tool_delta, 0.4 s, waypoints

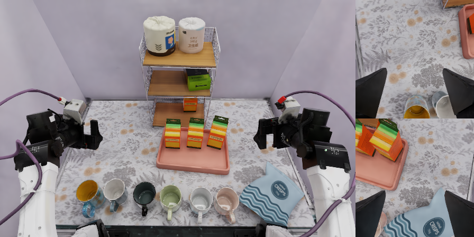R 325 568 390, -17 59 79, 98 1 20, 90. L -330 578 399, 16 56 81, 98 0 -19, 90. Camera 862, 0 77 64, 100 0 0

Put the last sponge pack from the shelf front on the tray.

R499500500500501499500 L504495488498498501501
